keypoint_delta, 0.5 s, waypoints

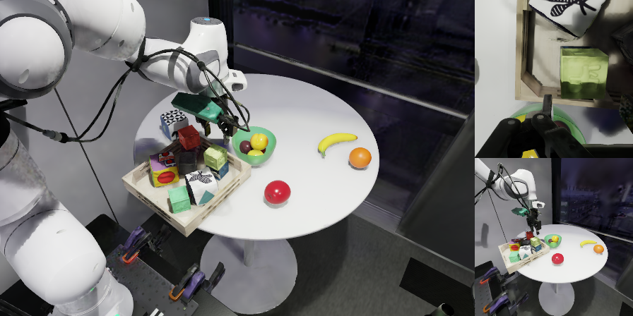R -58 608 704, 2 100 0, -83 2 55, 65. Camera 773, 0 70 71, 100 0 0

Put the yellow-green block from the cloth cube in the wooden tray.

R496459497497502495490500500
